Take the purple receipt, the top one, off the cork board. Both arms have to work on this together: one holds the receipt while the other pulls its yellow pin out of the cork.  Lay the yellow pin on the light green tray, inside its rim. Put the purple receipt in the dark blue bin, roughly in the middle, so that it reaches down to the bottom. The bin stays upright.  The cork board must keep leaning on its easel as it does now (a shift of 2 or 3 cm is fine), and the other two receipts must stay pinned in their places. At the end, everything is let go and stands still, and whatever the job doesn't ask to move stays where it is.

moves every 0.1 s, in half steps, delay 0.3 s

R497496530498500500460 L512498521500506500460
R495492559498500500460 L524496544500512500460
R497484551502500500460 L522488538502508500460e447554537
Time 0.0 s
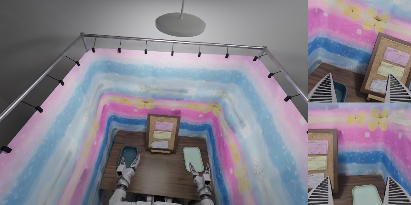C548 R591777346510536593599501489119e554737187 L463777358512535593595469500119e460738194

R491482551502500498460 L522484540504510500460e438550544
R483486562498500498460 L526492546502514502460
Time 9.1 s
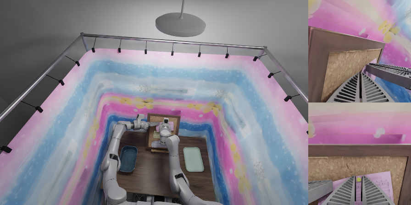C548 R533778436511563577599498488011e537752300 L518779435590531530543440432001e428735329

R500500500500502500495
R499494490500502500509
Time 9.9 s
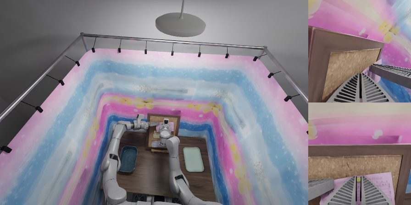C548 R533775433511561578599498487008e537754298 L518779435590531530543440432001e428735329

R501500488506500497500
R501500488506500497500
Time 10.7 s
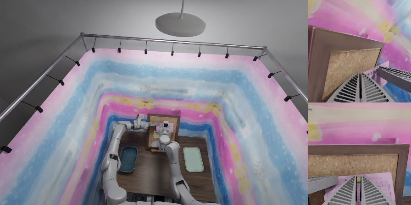C548 R532774429511556582599499488008e539760292 L518779435590532530543440432001e428735329

R504504498
R502504498
R502502498
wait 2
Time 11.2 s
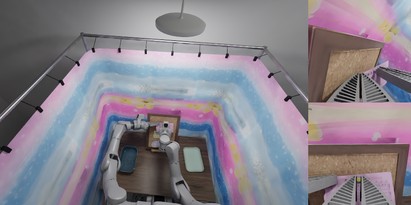C548 R532774429511556582599499488008e539760292 L518779435590532530543440432001e428735329

hold
hold
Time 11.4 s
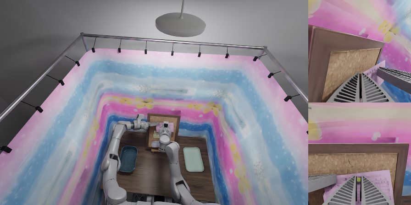C548 R532774429511556582599498488008e539760292 L518779435590532530543440432001e428735329

hold
R516504476 L491496487
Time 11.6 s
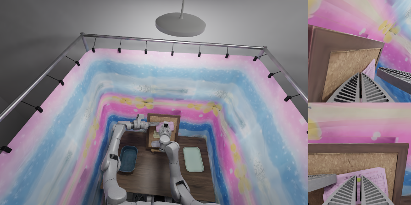C548 R532774429511556582599498488008e539760292 L518779435590532530543440432001e428735329

R532510451 L484492473
R536518436 L479494466
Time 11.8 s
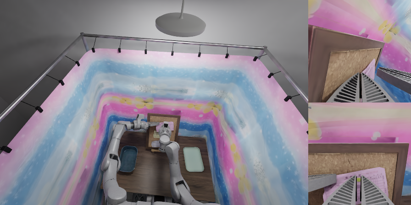C548 R532774429511556582599498488008e539760292 L518779435590532530543440432001e427735328

R520516454 L486500473
R527524463 L477504468492492501500
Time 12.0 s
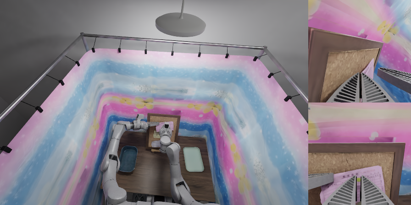C548 R535774426512556582599498487008e539761290 L517778434590531530543441432001e426736327

R539530460 L464504457488482499500
R554536455e538536454 L461516443484482499500
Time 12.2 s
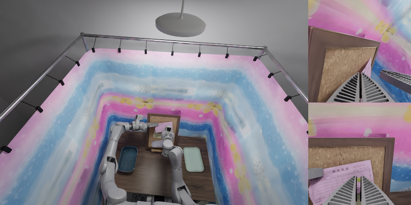C548 R539775421512556582599498487008e541764286 L515777431590531530543441432001e423738324

R539528468e525524462 L477524450488490501500
R539532470e523520464 L478522456488488501500
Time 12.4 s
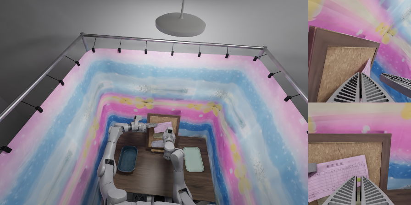C548 R541777417511556582599498488008e543767283 L512775429589531534546439436001e421741319

R543536468e529522461 L468518455486482499500
R555544463496500500500 L467526445484482499500e489544427
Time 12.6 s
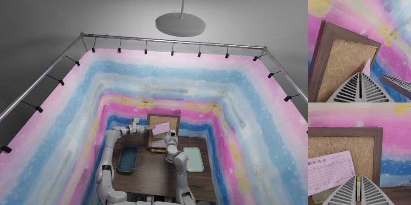C548 R546780413512556582599498487008e548770279 L508775424587533538550436441001e418747312

R538532473 L482524455488488499500e485522447
R536532475 L469528463488486501500
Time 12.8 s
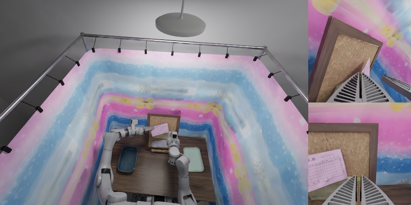C548 R550783411511556582599498488008e550773276 L504776421584534542553434447001e417751306

R544538472496498502500 L460526459486482499500
R551544467492500503500e534514471 L465530449484482497500
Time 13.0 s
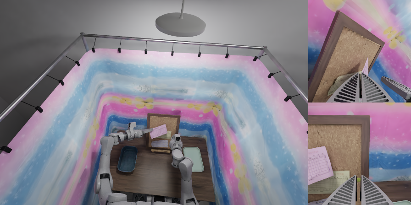C548 R555787407512557582599498487008e554775273 L502777416582535545555431453001e417755300

R532532475 L482524459488488499500e496516454
R534534477496498500500 L475526464488488501500e492510453
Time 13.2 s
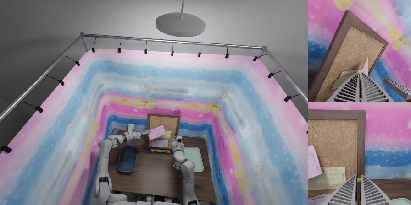C548 R559790405511557581599498487008e557776270 L497779414579537549558430459001e416758295

R542540476496498500500 L457528466486482501500
R550546471494498501500 L456532458484480499500
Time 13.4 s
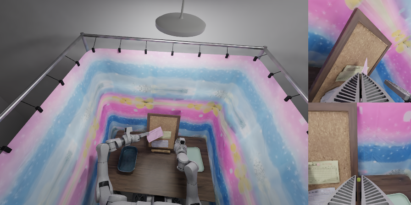C548 R564794402511559580599498487008e561777268 L494781409577538551559427466001e418761289

R530532479 L475526466490488499500e483500447
R532534481496498502500 L473526468490486499500e469486443
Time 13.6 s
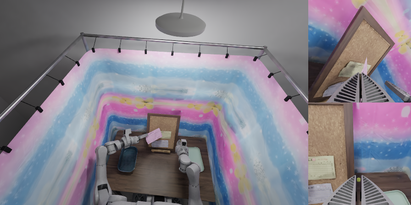C548 R568797400511560579599498488008e564778265 L490782406574541554561426472001e417763285

R540542478496498502500 L457528466486482499500
R550550473494500501500 L450536460484478501500
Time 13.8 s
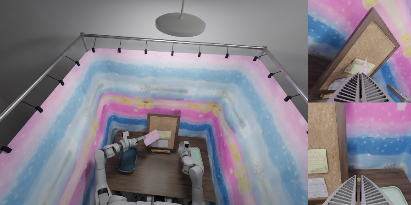C548 R573801397511562578599498488008e568779262 L487785403571543556562424480001e418764279

R532538479 L467526471490486501500e471478446
R530538481494498503500e556498477 L471526470490486499500e467472447
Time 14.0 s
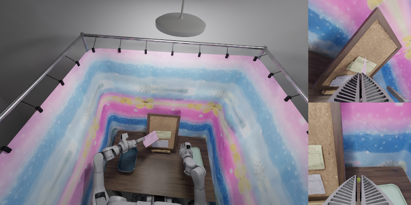C548 R576804396510563577599498489008e572780260 L484786400568544558562423485001e415763274

R538546480494498503500e568494472 L459530466486482499500
R558554477494500499500 L454536460484480499500
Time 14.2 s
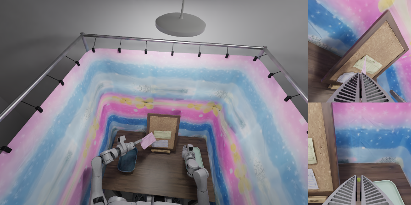C548 R581809393510564576599498488008e576780257 L479789397564547561563423493001e414763268

R535540483 L469526471488486499500
R533540483496500502500 L469526473488486499500
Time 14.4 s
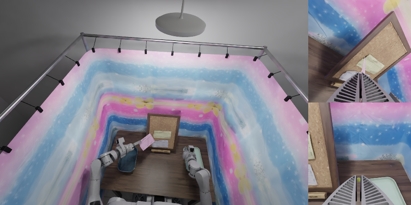C548 R584812391509566575599499489008e581779255 L476791394561549563563422499001e411760262

R539548482494500503500 L461528471488480499500e500490452
R548558478494500501500e554484473 L457534466486478499500
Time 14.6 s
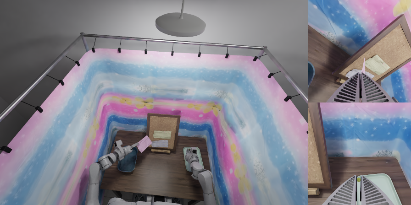C548 R589817389509567574599498490008e586779252 L472794391557552564563423507001e411760257

R535540485e546486480 L469528471488486499500
R533544485496500500500 L469528473488486499500
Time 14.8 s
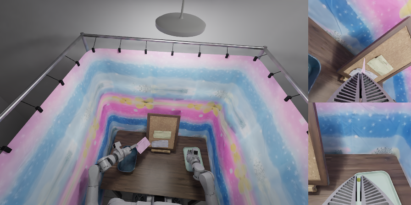C548 R592821388508568573599499490008e589778249 L468796389553554565562423514001e411759253

R531556485494498503500 L459530472488482497500
R539564482492500503500 L455534468486478497500
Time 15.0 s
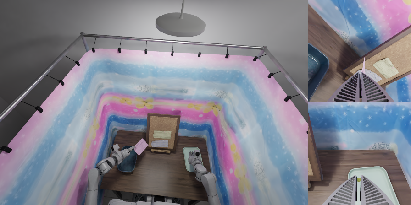C548 R596826386508569572599499490008e594777247 L464799385549557566561424521001e411758249

R533542489 L470526475490484499500e489478469
R525540492498500500500 L468528475488484499500e483472469
